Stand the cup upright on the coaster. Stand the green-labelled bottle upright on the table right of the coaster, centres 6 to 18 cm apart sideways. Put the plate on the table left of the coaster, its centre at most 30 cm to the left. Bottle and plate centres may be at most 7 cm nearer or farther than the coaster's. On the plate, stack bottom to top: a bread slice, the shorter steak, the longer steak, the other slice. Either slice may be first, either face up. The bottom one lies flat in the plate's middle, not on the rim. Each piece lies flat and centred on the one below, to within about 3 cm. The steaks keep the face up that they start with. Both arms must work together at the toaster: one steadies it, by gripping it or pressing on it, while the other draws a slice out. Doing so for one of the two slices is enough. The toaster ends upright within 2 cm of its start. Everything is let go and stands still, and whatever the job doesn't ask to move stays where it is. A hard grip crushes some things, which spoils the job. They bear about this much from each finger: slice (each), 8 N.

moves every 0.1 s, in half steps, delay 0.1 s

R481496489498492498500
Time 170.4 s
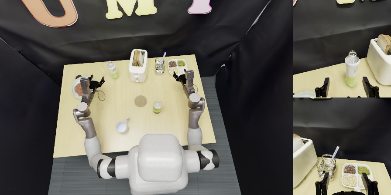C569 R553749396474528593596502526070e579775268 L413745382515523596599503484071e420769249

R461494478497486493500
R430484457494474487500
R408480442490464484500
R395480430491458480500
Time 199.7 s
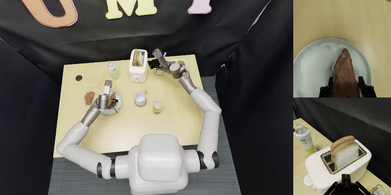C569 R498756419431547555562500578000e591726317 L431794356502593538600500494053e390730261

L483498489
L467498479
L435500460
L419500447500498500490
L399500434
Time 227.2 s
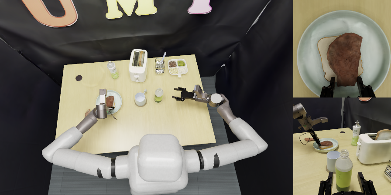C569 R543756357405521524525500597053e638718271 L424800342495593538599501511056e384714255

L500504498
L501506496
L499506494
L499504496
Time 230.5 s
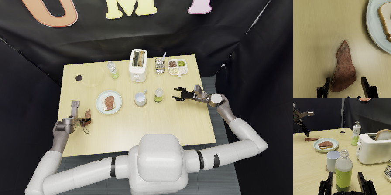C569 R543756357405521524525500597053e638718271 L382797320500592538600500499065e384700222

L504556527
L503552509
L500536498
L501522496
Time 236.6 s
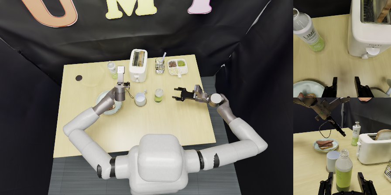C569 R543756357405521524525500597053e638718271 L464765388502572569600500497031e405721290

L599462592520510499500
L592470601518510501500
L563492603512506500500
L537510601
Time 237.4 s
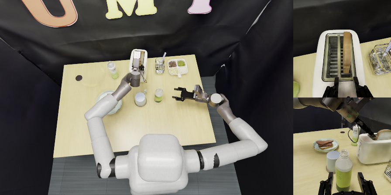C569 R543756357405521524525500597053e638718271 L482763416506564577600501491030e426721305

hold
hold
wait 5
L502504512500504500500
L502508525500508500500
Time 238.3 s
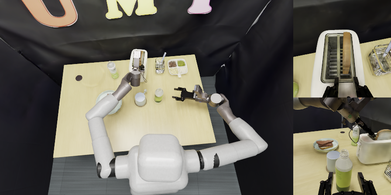C569 R543756357405521524525500597053e638718271 L483763417508564577599500490030e428721305

L499508532
L499506534
L503502533
L501502533
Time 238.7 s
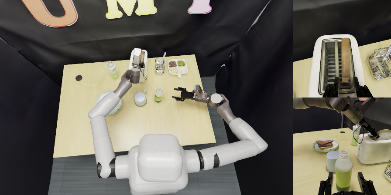C569 R543756357405521524525500597053e638718271 L483765425510564576599500487030e433720307

L500500524
L498500514
L499500506500500502495
L498500502500500502495
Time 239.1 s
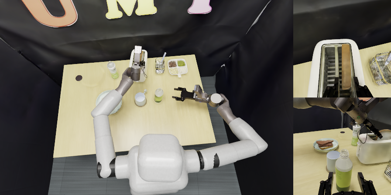C569 R543756357405521524525500597053e638718271 L483765427509564576599500488029e436719309

L500500500500500500495
L498500502500500500495
L498500500500500500495
L498500500500500500495
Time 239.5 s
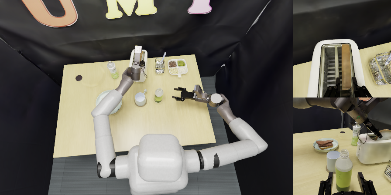C569 R543756357405521524525500597053e638718271 L483765427509564576599500488022e436719309

L500500500500500500495
L500500500500500500495
hold
hold
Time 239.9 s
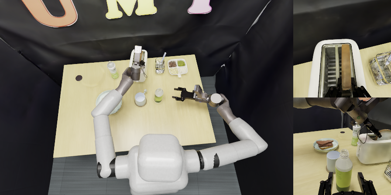C569 R543756357405521524525500597053e638718271 L483765427509564576599500488017e436718309

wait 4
L500482500
L500466500
L500440502
L500426502
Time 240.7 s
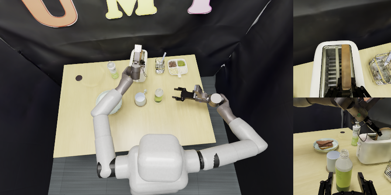C569 R543756357405521524525500597053e638718271 L483760427509565576599500488017e436716309

L499420504
L500426502
L500446502e504492503
L502462502e504498501
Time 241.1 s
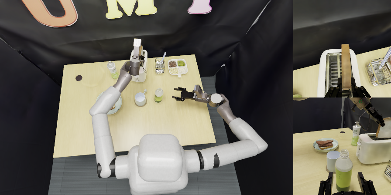C569 R543756357405521524525500597053e638718271 L483746427509564576599501488017e436711310

L504486499
hold
hold
hold
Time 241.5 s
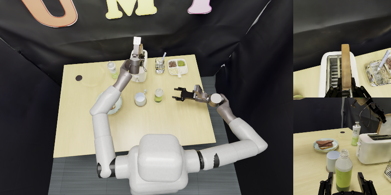C569 R543756357405521524525500597053e638718271 L483744427509564576599500488017e434712309

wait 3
L495500479503506507500
L490498460504512513500
L482498429507522523500
L478496404510530530500
L470500390513536534500
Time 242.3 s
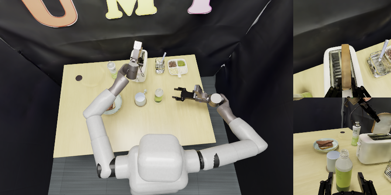C569 R543756357405521524525500597053e638718271 L480743414511562578596515475017e422712303

L466506388515536537500
L456518392517536537500
L451526398519536535500
L437536408519534535500
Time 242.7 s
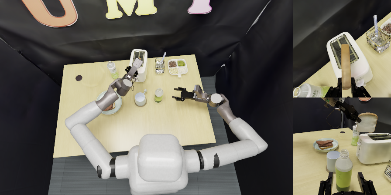C569 R543756357405521524525500597053e638718271 L471744394516554582579543456017e401711287

L432544413521534534500
L423552422522532532500
L416560425522532532500
L414562428522530532500
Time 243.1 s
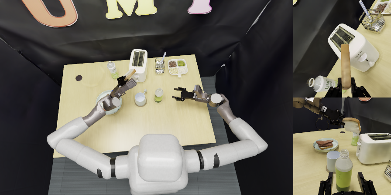C569 R543756357405521524525500597053e638718271 L457751379526543587553568450017e387709264

L412568428520530531500
L412568428520530529500
L407568429522528530500
L405570431522528532500
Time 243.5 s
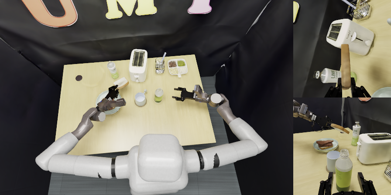C569 R543756357405521524525500597053e638718271 L442761366538533586525586456017e382708244

L407568433522528532500
L405566433522528532500
L405566433522528532500
L417574445517524525500
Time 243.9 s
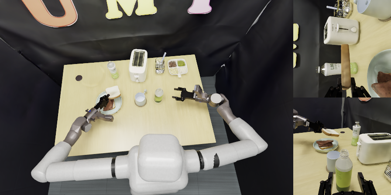C569 R543756357405521524525500597053e638718271 L425772353550527582495596471017e382707236

L432580455513518520500
L465576475506510513500
L486570488
L501546496
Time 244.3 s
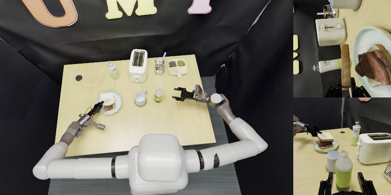C569 R543756357405521524525500597053e638718271 L417785347554526580485597479017e382709239

L501530496
L500514498498500500511
L500508498498500500511
L498504498498500500508
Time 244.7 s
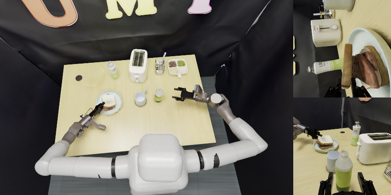C569 R543756357405521524525500597053e638718271 L417788347554527580485596478026e382711242

L498504498
L498504498
L498504500
hold
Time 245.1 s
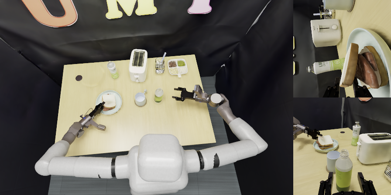C569 R543756357405521524525500597053e638718271 L417788347554527579485596478027e382711242

hold
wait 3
L490496484
L478490468
L468484455
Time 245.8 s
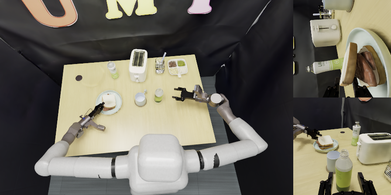C569 R543756357405521524525500597053e638718271 L415788344555528579484596477027e382710239

L467480451
L460458441
L454436432
L449424434
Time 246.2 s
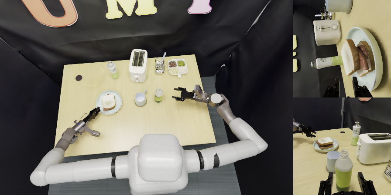C569 R543756357405521524525500597053e638718271 L407781332555528579485596476027e383705228

L453424438
L464442456
L476460474
L492480489
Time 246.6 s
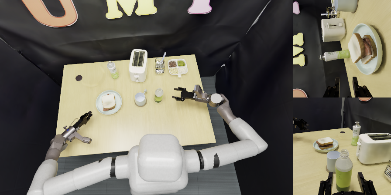C569 R543756357405521524525500597053e638718271 L400770323554528579485596477027e386700216

L496492497
L502496500
hold
hold
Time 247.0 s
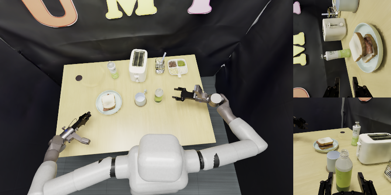C569 R543756357405521524525500597053e638718271 L400769322554528579485596477027e387700214

hold
hold
hold
hold
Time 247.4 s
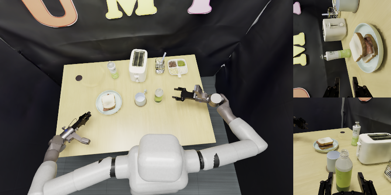C569 R543756357405521524525500597053e638718271 L400769322554527579485596477027e387700214

hold
hold
hold
hold
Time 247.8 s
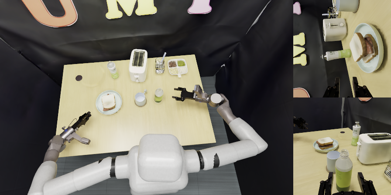C569 R543756357405521524525500597054e638718271 L400769322554527579485596477027e387700214

hold
hold
hold
hold
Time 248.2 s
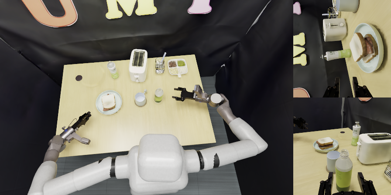C569 R543756357405521524525500597054e638718271 L400769322554527579485596477027e387700214

done
